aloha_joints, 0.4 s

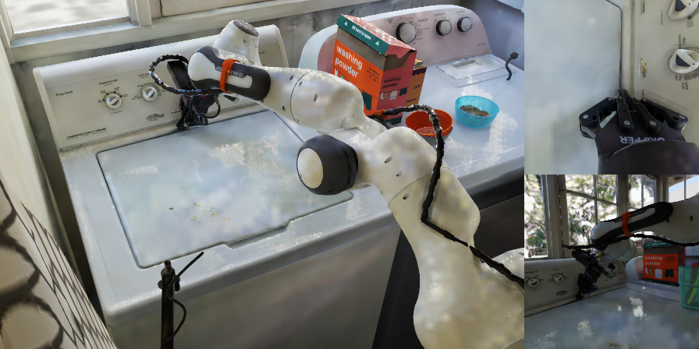R joints 3 67 11 -36 15 125 82, 879 192 26, 32 44 -84, 93 2 36, 9. Camera -266 490 774, 71 -33 -62, -42 -91 0
[0.051, 1.176, 0.197, -0.634, 0.265, 2.175, 1.433, 0.10]

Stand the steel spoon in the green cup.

[-0.005, 1.164, 0.184, -0.590, 0.256, 2.138, 1.399, 0.00]
